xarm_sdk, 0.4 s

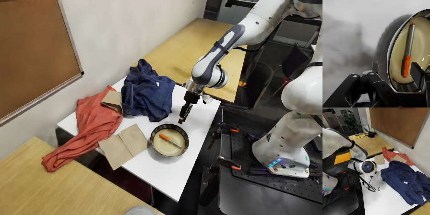R 412 -82 94, 12 49 -86, 21 84 50, 55. Camera 408 506 719, 15 -71 -69, -96 -28 8
arm.set_servo_cartesian([412.1, -81.9, 93.7, 149.7, -0.1, 166.3])
arm.set_gripper_position(531)

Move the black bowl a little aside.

arm.set_servo_cartesian([421.1, -67.8, 61.7, 149.1, 0.0, 164.9])
arm.set_gripper_position(537)
